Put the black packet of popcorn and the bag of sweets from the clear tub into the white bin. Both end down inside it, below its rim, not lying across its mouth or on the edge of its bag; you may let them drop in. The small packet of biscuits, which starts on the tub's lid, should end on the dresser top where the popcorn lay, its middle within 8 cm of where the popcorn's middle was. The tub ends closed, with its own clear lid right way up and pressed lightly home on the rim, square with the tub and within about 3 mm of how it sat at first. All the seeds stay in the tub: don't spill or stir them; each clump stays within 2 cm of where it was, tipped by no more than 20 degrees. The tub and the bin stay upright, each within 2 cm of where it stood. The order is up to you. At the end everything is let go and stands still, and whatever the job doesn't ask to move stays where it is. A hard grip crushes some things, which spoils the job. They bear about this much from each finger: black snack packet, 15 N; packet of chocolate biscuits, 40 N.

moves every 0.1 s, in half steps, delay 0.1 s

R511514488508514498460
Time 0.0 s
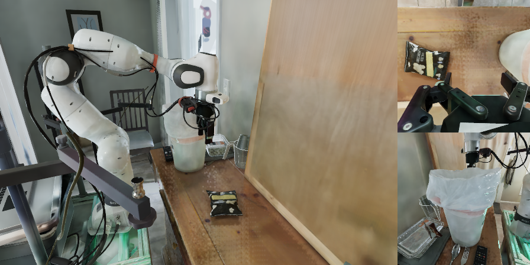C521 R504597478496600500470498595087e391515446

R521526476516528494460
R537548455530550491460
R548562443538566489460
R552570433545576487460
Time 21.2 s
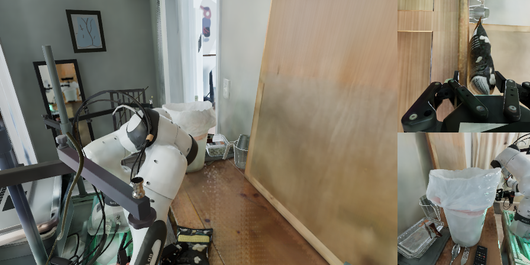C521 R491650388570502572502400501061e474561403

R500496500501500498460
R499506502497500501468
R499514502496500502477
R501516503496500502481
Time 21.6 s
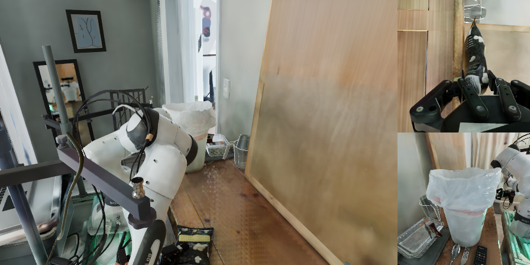C521 R491647387570500571500400500038e474560403

R501514503496500502481
R501514503496500502481
R501514503
R501514503
R501514503
R501514503
R501514503
R501514503
R501514503
R501514503
R501514503
R501514503
R501514503
R501514503
R501508503496500502514
R501500503
hold
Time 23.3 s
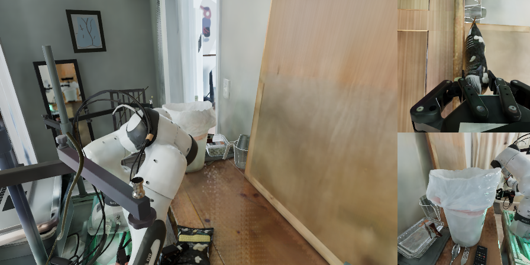C521 R491648387570501572501400501045e474560403

R501496503499500502494
R501490503501500498486
R499492502500500500488
hold
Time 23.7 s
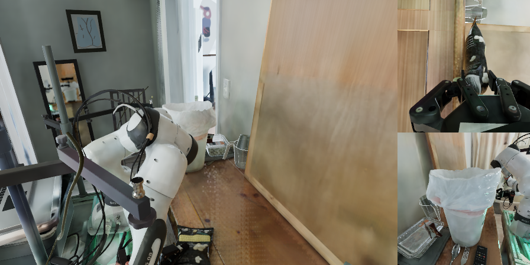C521 R491647387570501572501400501040e475560404

R499500504
R499500504
R499500504
R499500504
R499500504
R499500504
R499500504
R499500504
R499500504
R499500504
R499500504
R499500504
R499500504
R499500504
R499500504
R499500504
R499500504
R499500504
R499500504
R499500504
R499500504
R499500504
R498500503
R499500504
R499500504
R498500503
R498500503
R499500504
R499500504
R498500503
R498500503
R499500504
R498500503
R498500503
R498500503
R499500504
R499500504
R498500503499500502509
R496500502499500502509
R496500502499500502507
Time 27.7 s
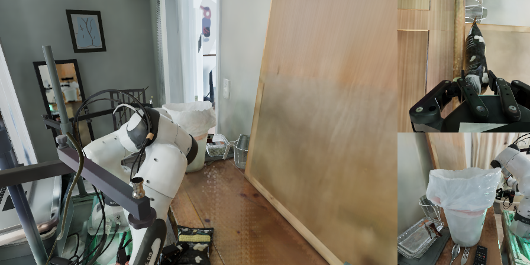C521 R491648387570502572501400502049e475560404

R496494502
R496494502
R496494502
R496494502
R496494502
R496494502
R496494502
R496494502
R496494502
R496494502
R496494502
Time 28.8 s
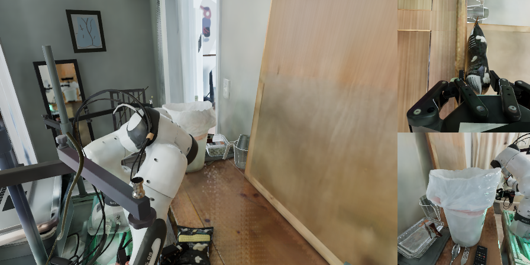C521 R490648387570502571502400502048e475560404

R499494502
R499494502
R500494500
R501494498
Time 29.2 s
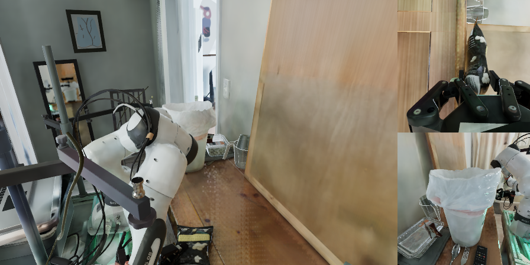C521 R490648387570502572502400501048e474560404

R501494498
R501494498
R501496498
hold
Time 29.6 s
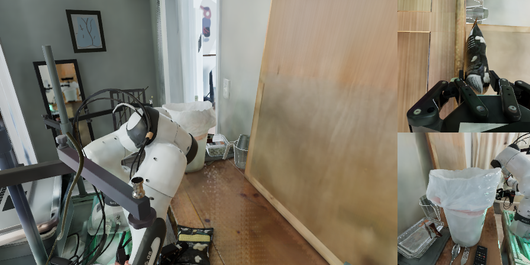C521 R490648387570502572502400502048e474560404

hold
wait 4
R502498501501500498491
R502496501501500498491
R502496501501500498494
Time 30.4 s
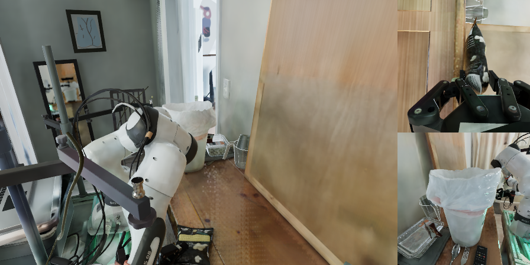C521 R490647387570502572501400501040e474559404

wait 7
R500476500
R500450500
R500426500
R500408500
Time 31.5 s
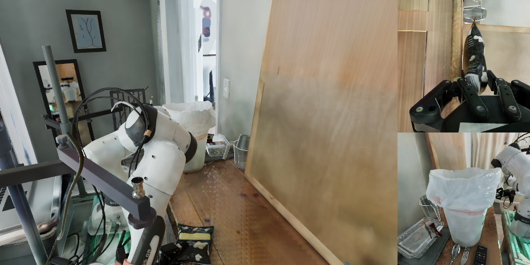C521 R490644387570501572500400502040e473557405

R502424501
R505450503
R506472506
R504490508
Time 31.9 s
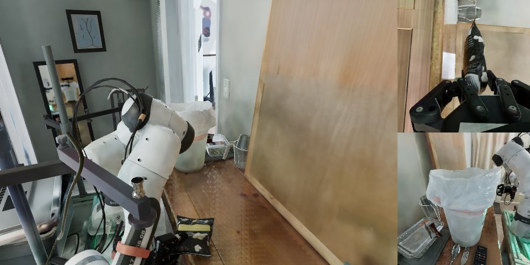C521 R490635386570501571499400502040e471551407

R503496507
R501496506
R502496504
hold
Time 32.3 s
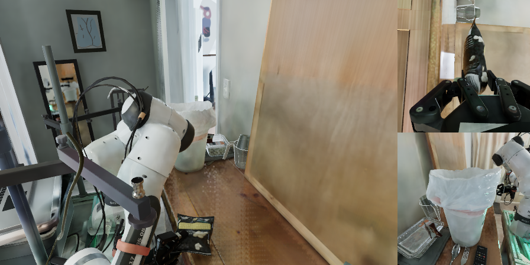C521 R490635387570501571500400502040e471550408

hold
hold
hold
hold
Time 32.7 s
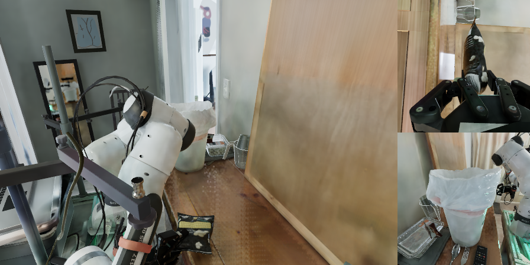C521 R490634388570502572501400501040e472550408

hold
R499502497
R499504497
R499504497
R499504497
R499502497
hold
R501502496
R501500496
R501500496
R501500496
R502500497
R502500497
R502500497
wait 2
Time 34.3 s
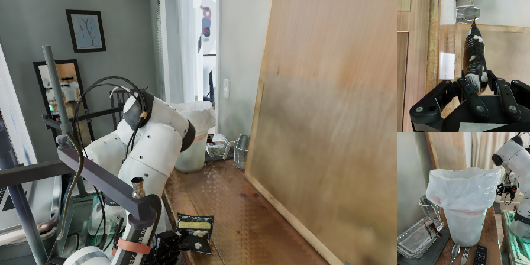C521 R490634387570501572501400501040e472550408

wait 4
R502500504502498501500e501498503
R508496513503494502500e502494508
R517488525507488504500e502486516
R527480542511478509500e504478527
R537470563516468516500e503466538
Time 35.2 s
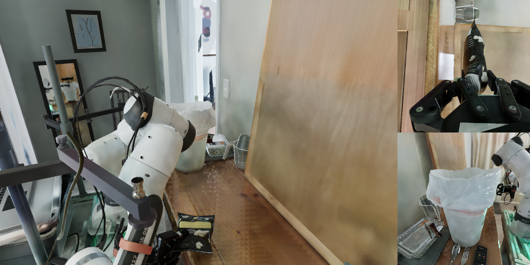C521 R492634388568500573501400499040e473550410

R542458585517458521500e500450550
R545444602518450527500e492436562
R542434614516444530500e485424569
R538428624513438535500e475416574
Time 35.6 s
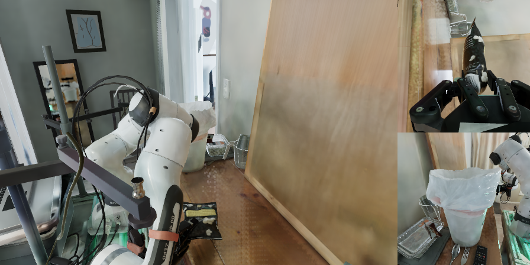C521 R499629401551497586512401490040e475546416

R531426631507432540500e465410578
R522424637502428544500e456406581
R512422640492424548500e446406584
R500422641484420549500e435406584
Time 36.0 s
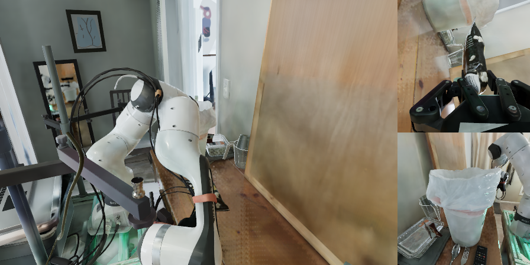C521 R504618420519497598534406491040e473537427

R489424639472418549500e423406583
R478424634461418548500e414408579
R469426626448418545500e402412574
R461428616437422540500e392416568
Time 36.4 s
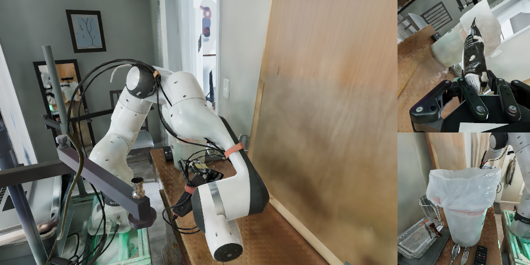C521 R504607441475507597554418520040e466527439

R456430603428426532500e382422558
R455432590418430522500e374430546
R456432577411436511500e367436534
R462432564406444500500e364444520
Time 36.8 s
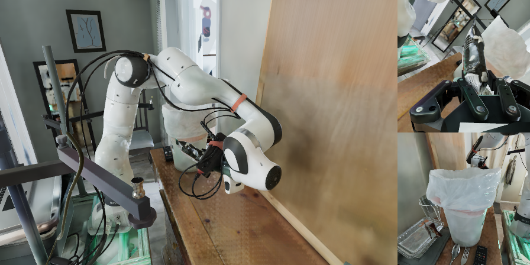C521 R499596457438529573549442565040e453518448

R469430554403452486500e361454506
R477428545404460475500e361462492
R485426538407470462500e363472479
R492422533412478451500e367480465
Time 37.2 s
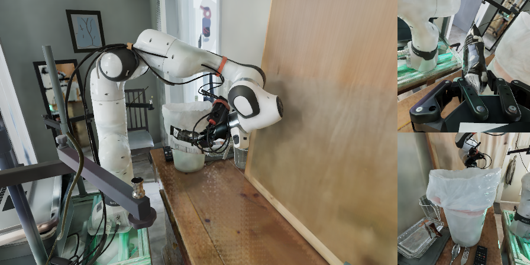C521 R495585466426557534526478594040e437512450

R501416532419486441500e373488452
R506410531429492434500e383496441
R512402529439498426500e391504432
R513398528450502424500e403512426
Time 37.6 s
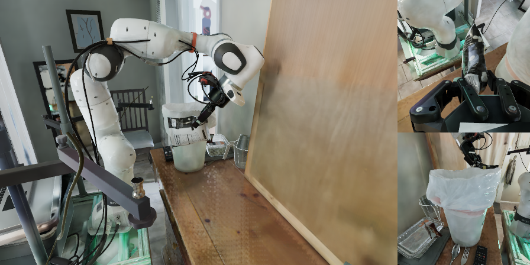C521 R495571472443582502517510598040e422511445

R513394528461508421500e413518421
R514392526471510421500e426522417
R512392525482512423500e438526416
R511392524489514426500e450528416
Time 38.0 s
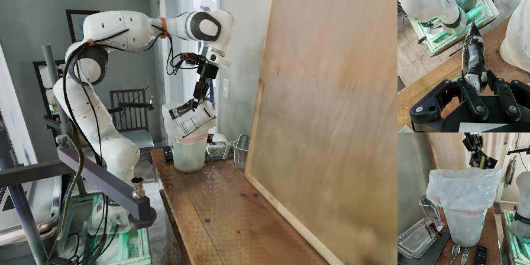C521 R496554477476596486527520594040e411513436

R510396521496514430500e459530420
R508402520502514436500e469530427
R506412516506512444500e478528432
R507422514508510452500e485526440
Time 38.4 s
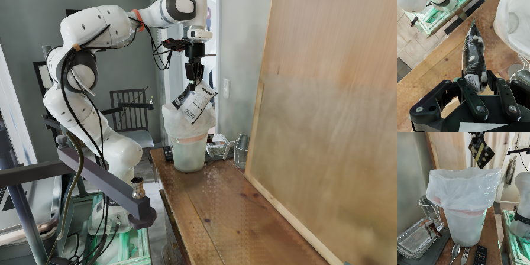C521 R495539480504599485539512591040e405516427

R507434512508508459500e491524448
R509448511508506467500e496520459
R511464509505504474500e499514468
R513478509503502481500e501510477
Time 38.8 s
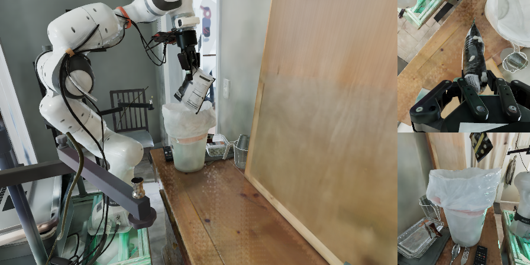C521 R494531481517598488544504590040e403518422

R516486508503500485500
R516490508502498487500
R514492507501498488500
R514492507501498488500
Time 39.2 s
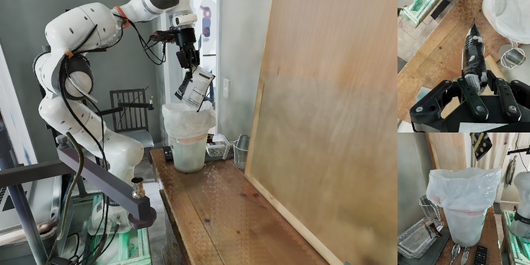C521 R494530481519597488545502589040e403519421

R513492509502498489500
R510496507501498491500
R505500503
hold
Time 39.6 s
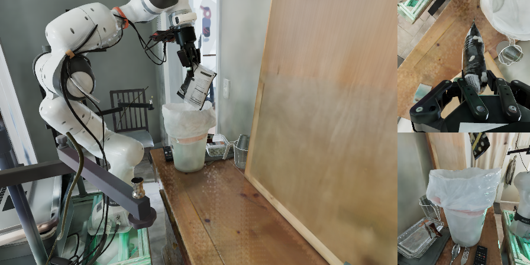C521 R496529482523597488544500590040e403519420

R501506498
R499506497
R501504498
hold
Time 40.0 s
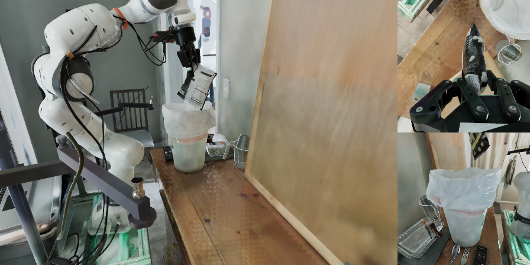C521 R496529482524596488544500590040e403520419

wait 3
R494502527
R487502556498500496500
R477506600496500492500
R468510635492500490500
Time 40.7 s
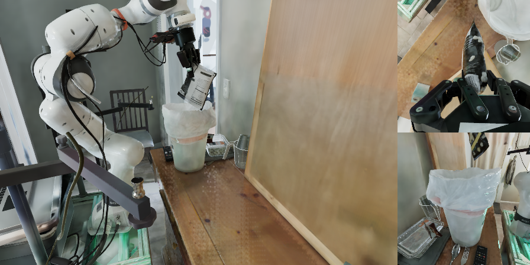C521 R495530487526596489544499590040e404519421

R462512658491500489500
R462516665491500489500
R464522666491502492500
R466524663493502493500
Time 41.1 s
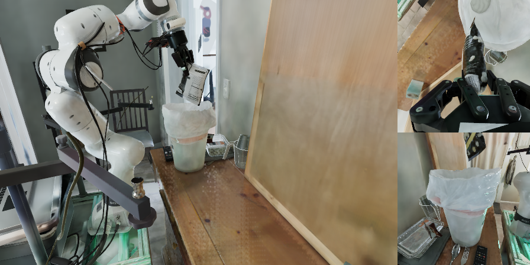C521 R489532510535592484543499590040e406515428

R473554638494502494500
R480582617
R489602574
R494616537
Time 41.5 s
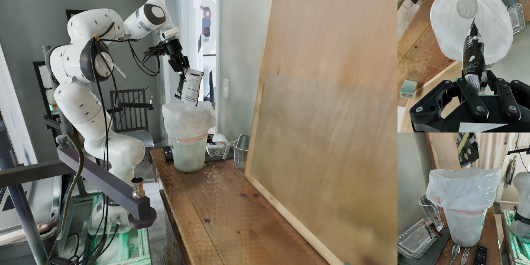C521 R485542529540590482543499590040e409513436

R495606511
R491592499
R490558493
R491530492
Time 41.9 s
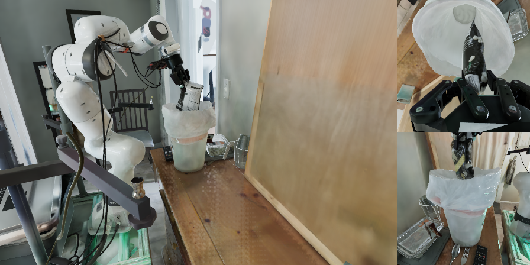C521 R486557532539590480543501590040e409512437

R492512490
R493504493
R494504494
R493506496
